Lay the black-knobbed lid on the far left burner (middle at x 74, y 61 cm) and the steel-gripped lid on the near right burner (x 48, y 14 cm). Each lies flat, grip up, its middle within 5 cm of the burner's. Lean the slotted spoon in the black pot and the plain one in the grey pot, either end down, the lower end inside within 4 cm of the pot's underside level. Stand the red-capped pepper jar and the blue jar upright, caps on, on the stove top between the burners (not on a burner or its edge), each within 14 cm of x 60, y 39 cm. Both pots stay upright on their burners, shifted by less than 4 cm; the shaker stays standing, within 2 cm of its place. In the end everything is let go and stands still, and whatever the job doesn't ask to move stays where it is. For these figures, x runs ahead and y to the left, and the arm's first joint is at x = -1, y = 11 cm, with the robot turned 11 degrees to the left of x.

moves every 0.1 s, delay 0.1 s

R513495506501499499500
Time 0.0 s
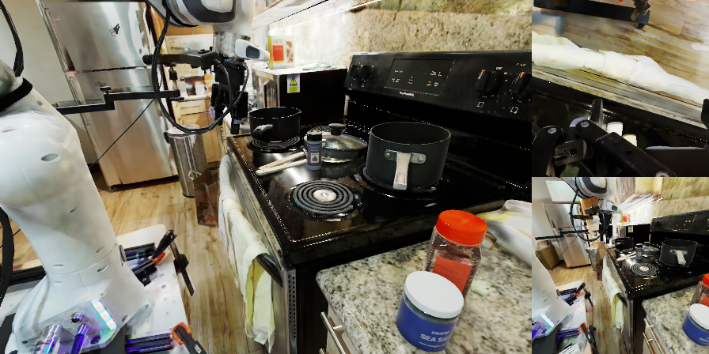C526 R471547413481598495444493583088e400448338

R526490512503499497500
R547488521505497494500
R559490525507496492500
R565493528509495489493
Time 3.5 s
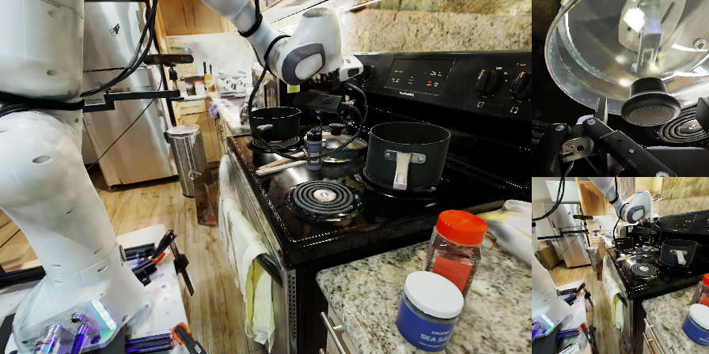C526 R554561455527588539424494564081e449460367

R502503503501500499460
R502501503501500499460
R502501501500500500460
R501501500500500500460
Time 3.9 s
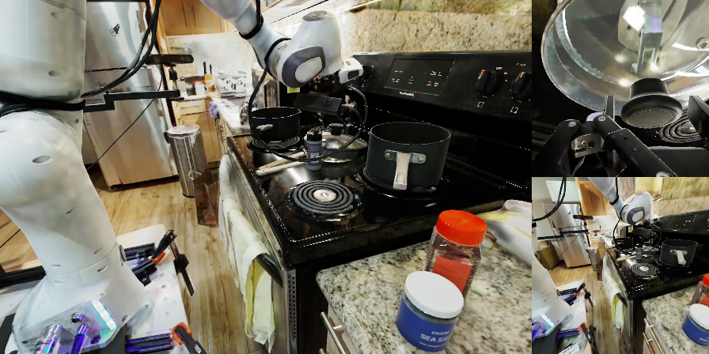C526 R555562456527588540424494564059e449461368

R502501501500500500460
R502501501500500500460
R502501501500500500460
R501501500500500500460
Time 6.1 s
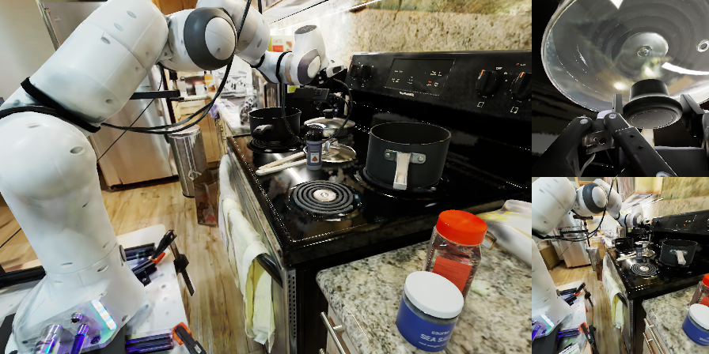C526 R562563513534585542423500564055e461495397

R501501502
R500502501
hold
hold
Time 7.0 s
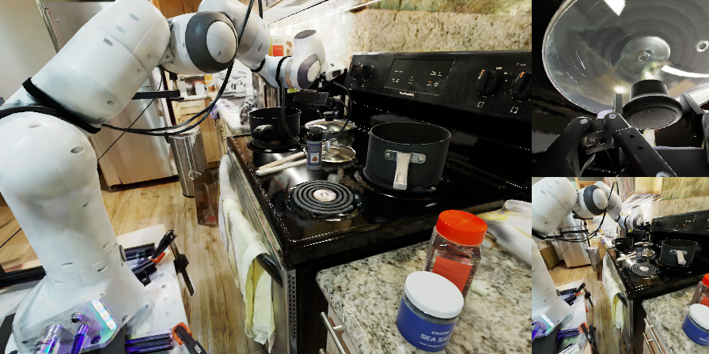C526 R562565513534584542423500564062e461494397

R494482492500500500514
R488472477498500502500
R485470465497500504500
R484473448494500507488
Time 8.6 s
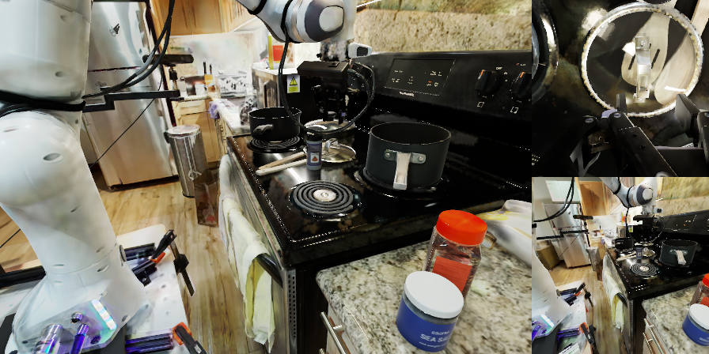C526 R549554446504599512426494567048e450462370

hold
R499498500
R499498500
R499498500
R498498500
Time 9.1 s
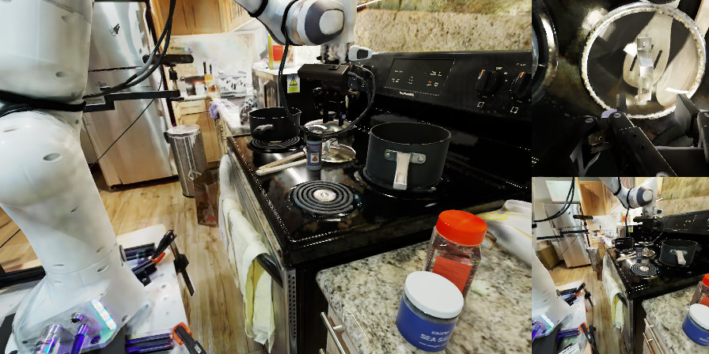C526 R549554446504599513425494566048e450462370

hold
hold
hold
hold
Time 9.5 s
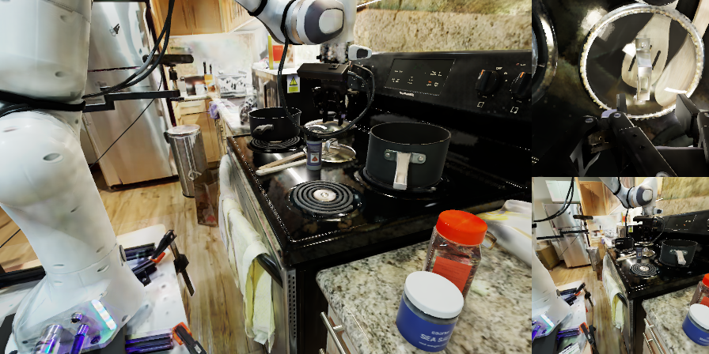C526 R549554446504599513425494566048e451463370

R500512503500500501500
R500524505
R502532506
R503529506501500500500
R501520504
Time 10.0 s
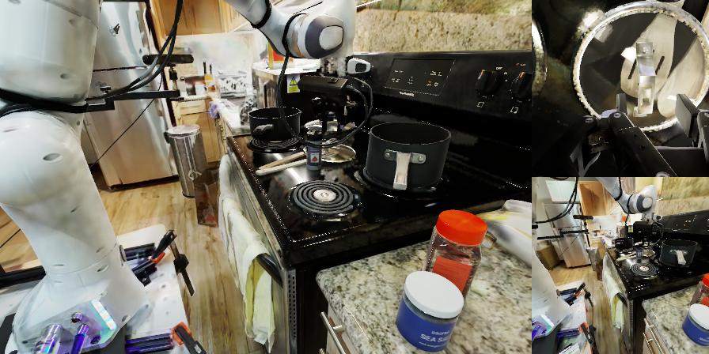C526 R549565448502599513426493566048e453465372

R501516503
R501512502
R501510502
R502506502
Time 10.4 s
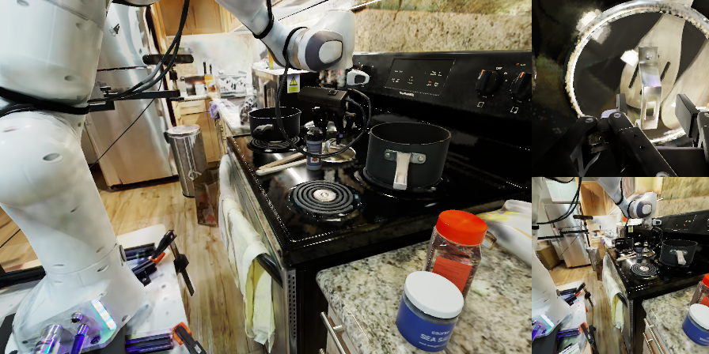C526 R549570449502599513426493566048e455466373

R501506502
R501504502500500500460
R501502501500500500460
R502500501500500500460
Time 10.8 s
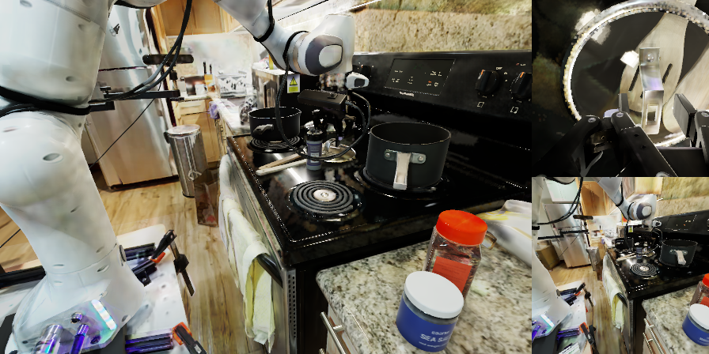C526 R549572449502599513425493566036e455467373

R501500501500500500465
R501500501500500500474
R500500501500500500483
R500500501500500500483
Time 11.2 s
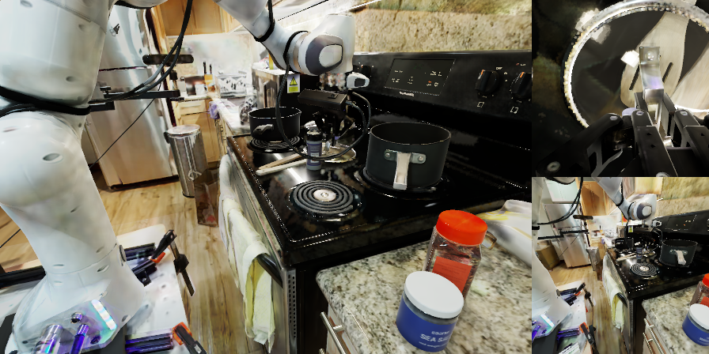C526 R549571449502599513425493566017e456467374

R504491505500500500483
R507481509
R512459515
R514445517
R510439510
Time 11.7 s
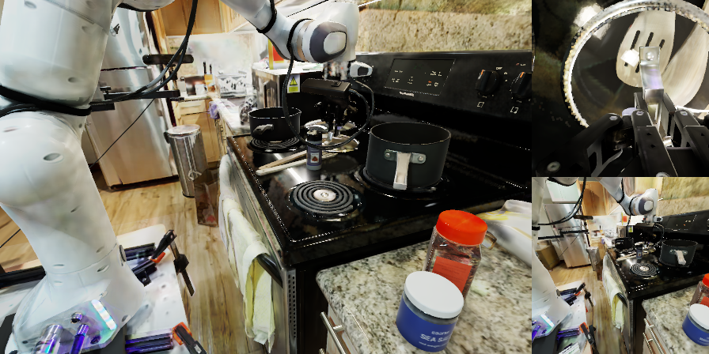C526 R553558454502599514425492566017e456468374

R504442501499501499490
R491454479
R481462462
R472478443499500499490
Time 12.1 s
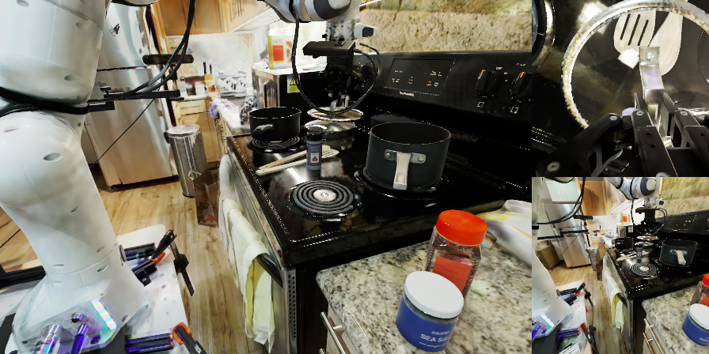C526 R550538449502599513426493567017e450463369

R471486437499500497490
R471495434500500497490
R474497433500500497490
R478501431
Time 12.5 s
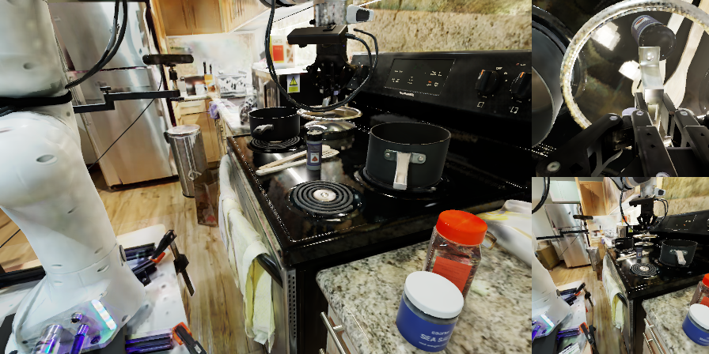C526 R539535422505599512426496567017e433451355

R480504431500500498490
R482515434499500497490
R484523436499499497490
R488540447
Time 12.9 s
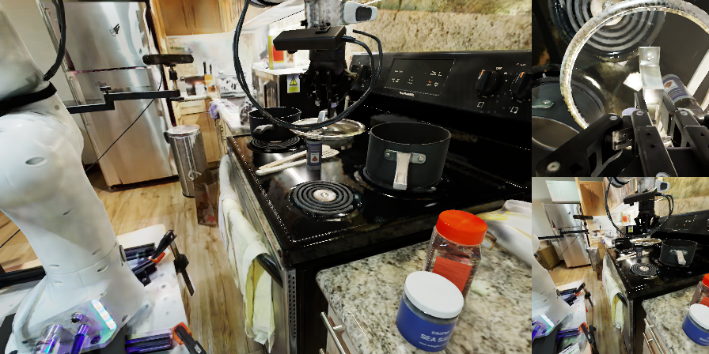C526 R532540394507599510425498566017e421447344

R492551457500500498490
R497552477
R499546489
R501531498
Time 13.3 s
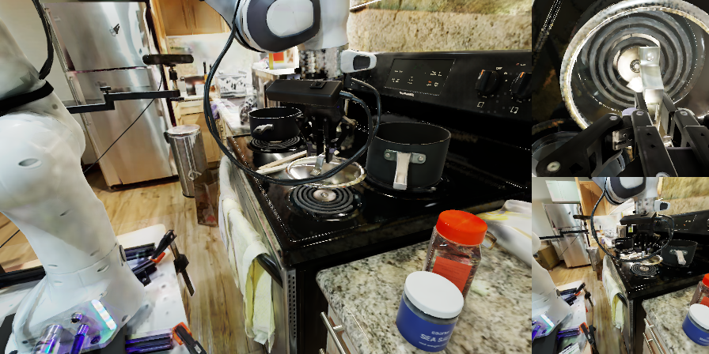C526 R529561382508599510425499567017e420447342

R501523499
R500515500
R501511500
R501507500
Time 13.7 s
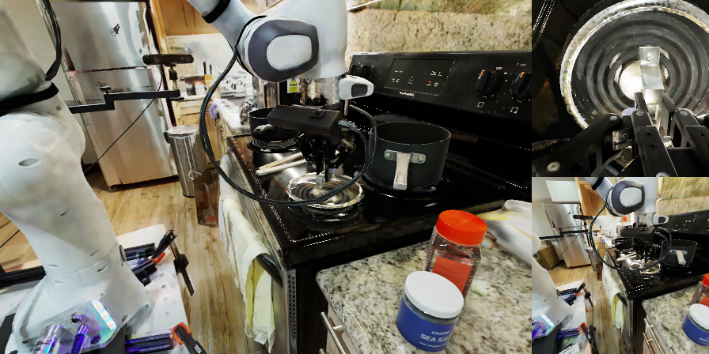C526 R529569382508599510425499567017e424448344

R501505500
hold
hold
hold
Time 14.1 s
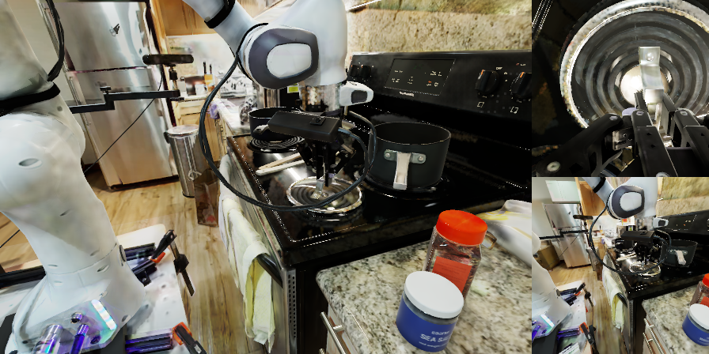C526 R529571382508599510425499567017e425448345

hold
hold
hold
hold
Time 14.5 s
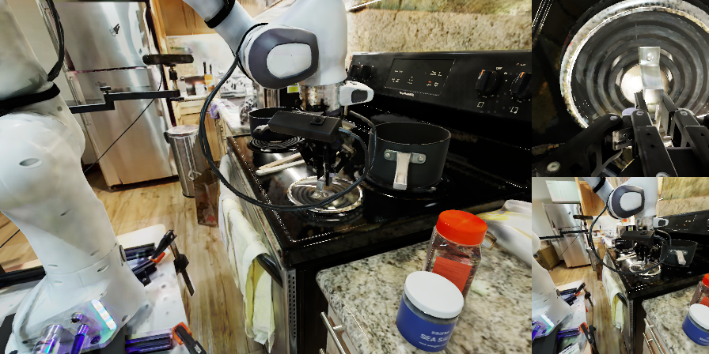C526 R530571382508599510425499567017e425448345

hold
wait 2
R500500500500500499525
R500500500500500499525
R499491500500500500525
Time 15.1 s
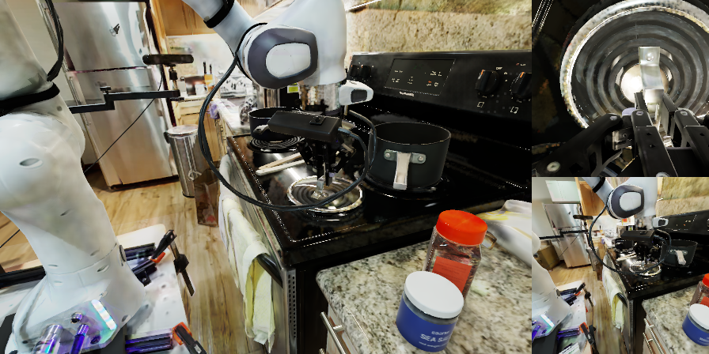C526 R530570382510599511425500566026e424448344

R498483499500500501516
R499469508499501501507
R498464516
R498465537497502502500
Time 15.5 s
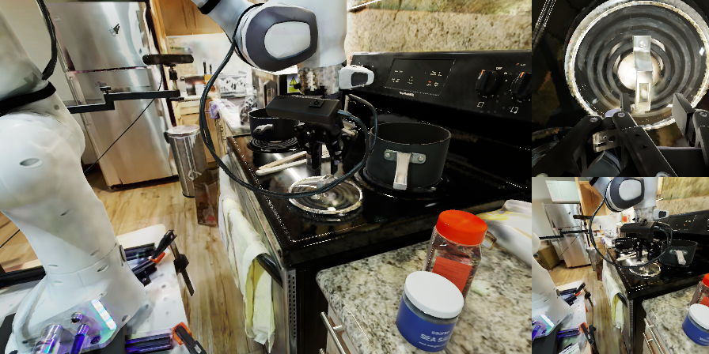C526 R529559385509599511426500567042e421447343

R499468550497504503500
R500474559496505504500
R502478559495505504500
R502485559495506504500
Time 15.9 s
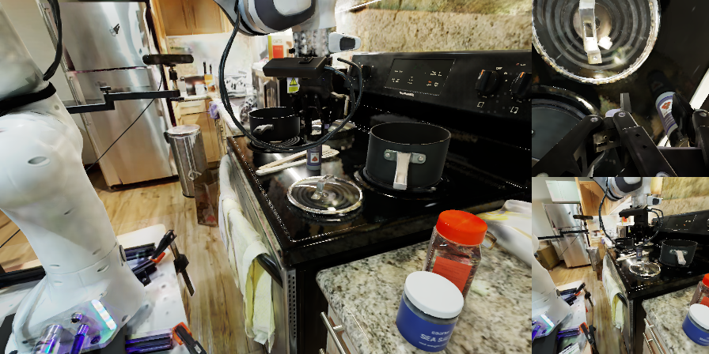C526 R528547408505600506430499571042e424448348

R502487562495507504500
R501495563495506505500
R502499563495506505500
R503510559496506504500
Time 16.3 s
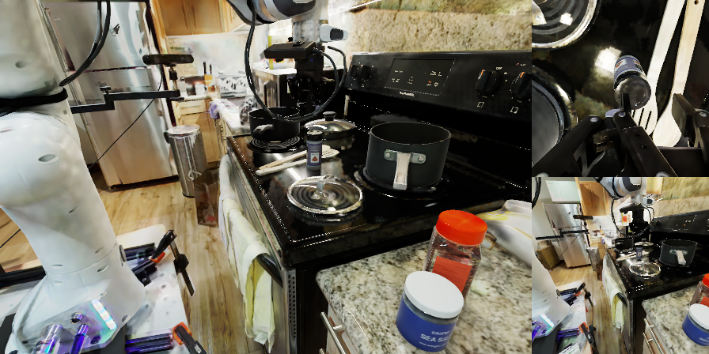C526 R527544434499600501436499577042e435453360

R503517554496505503500
R502532539497504502500
R501542527497503502500
R501541511
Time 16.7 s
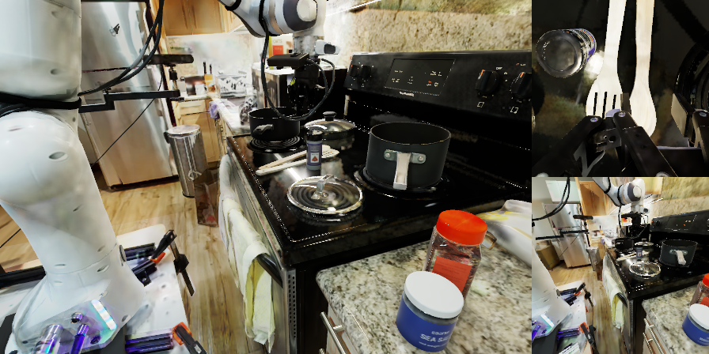C526 R527556452494600496441500581042e446460371

R501533506
R500520501
R499516500
R500509500
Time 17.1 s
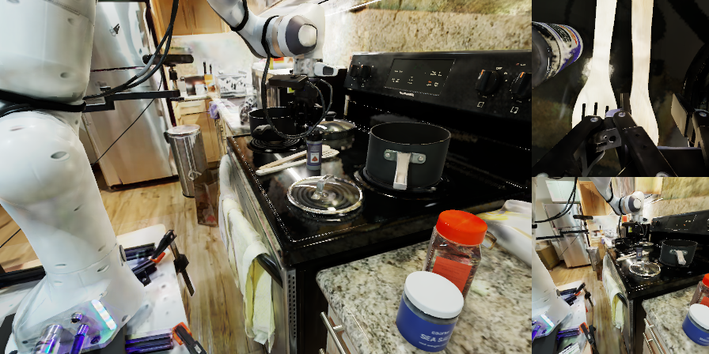C526 R527565453494600496441500581042e449463374

R501505500
hold
hold
R500513499
R498525498
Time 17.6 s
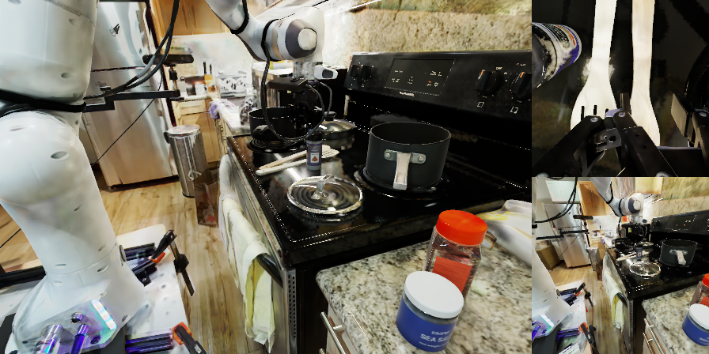C526 R527567453494600496441500581042e449464375

R498530498
R499525499
R499515499
R499512499
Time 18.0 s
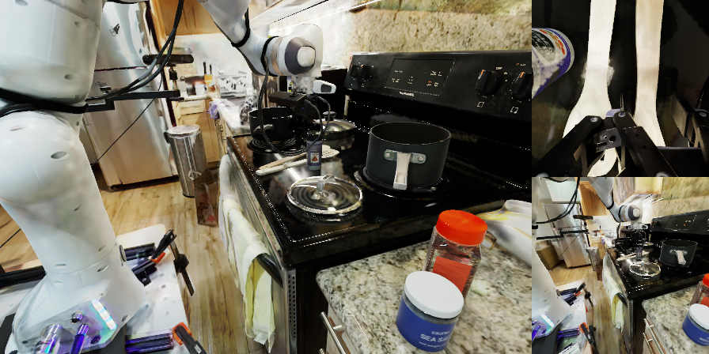C526 R526577452494600496441500581042e451465376

R500509500
R501507500
R500504500500499500460
R500503500500499500460
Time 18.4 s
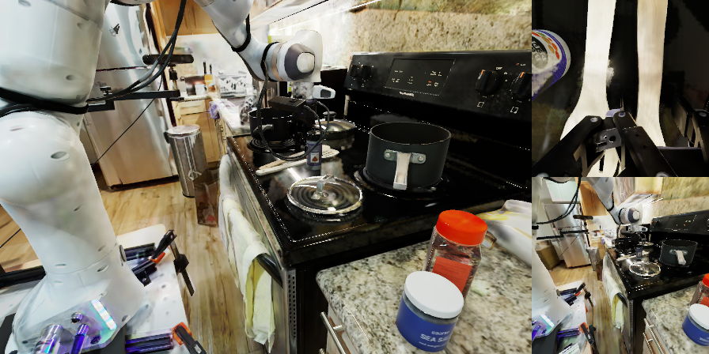C526 R526580452494600496441500581039e451466376

R500502500500500500462
R501501500500500500471
R500501500500500500477
R500501500500500500477
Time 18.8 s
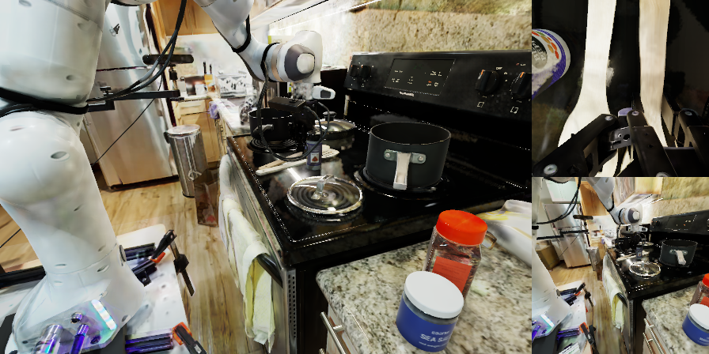C526 R526580452494600496441500580024e451466376

R501492500500500500477
R502482500
R514467505
R526460509
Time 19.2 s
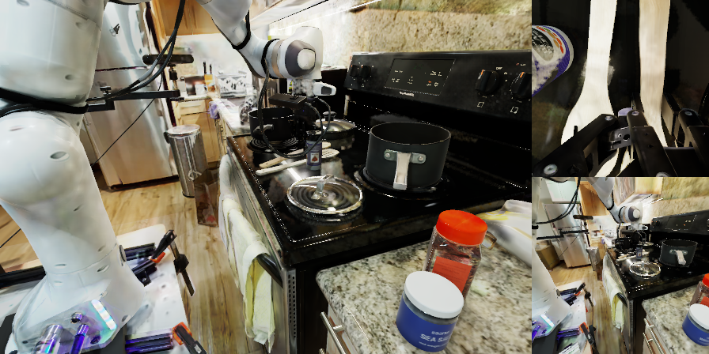C526 R528573453495600496441500581024e453467376

R537456503500509505490
R539456494501518509490
R530450480503524512490
R519446472503527512490
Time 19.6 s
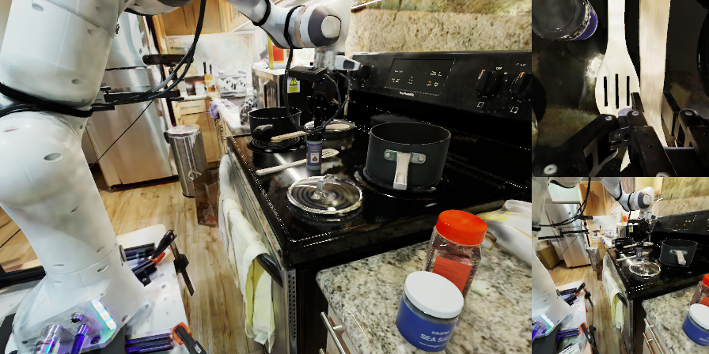C526 R543555450485599501461494592023e458470375

R509450467503529513490
R508454467504529513490
R508460466504529513490
R509462466503529513490
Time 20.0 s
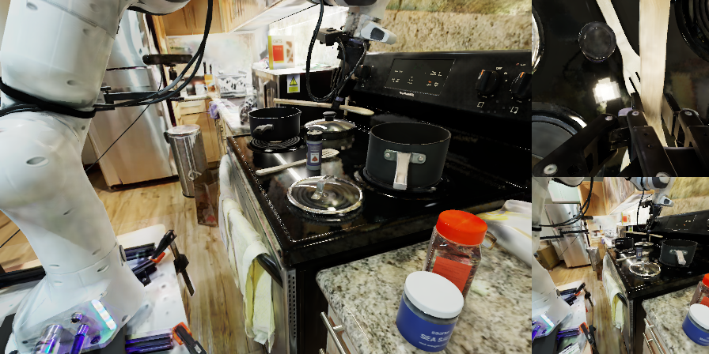C526 R548536435471594515506486599023e463470368

R513466469503529513490
R519471470504528512490
R529486476504525511490
R533497483503523510490
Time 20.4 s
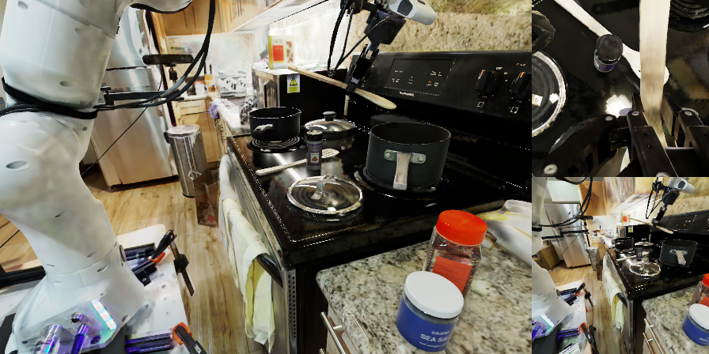C526 R556525421466588533548486587023e469473361

R540517491503525511490
R542528493503528512490
R538541490504527511490
R532546490504525510490
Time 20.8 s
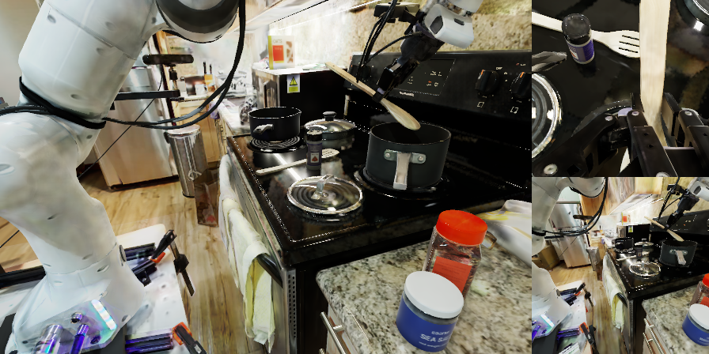C526 R573537416468580550579494561023e478483357

R519540493503518507490
R511532493502512505490
R505521494501506503490
R504516494501503501490
